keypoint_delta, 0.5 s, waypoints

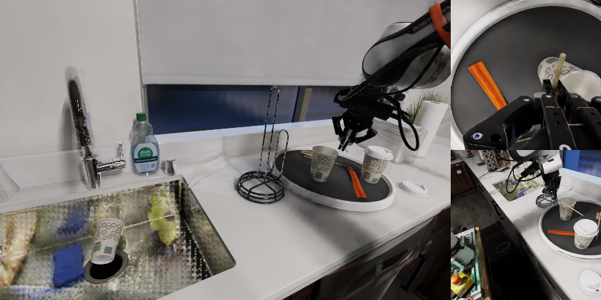R 395 240 647, -8 98 16, -71 -17 68, 4. Camera 421, 3 40 92, 100 -7 0

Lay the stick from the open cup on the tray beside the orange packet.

R521616459517481572519479560
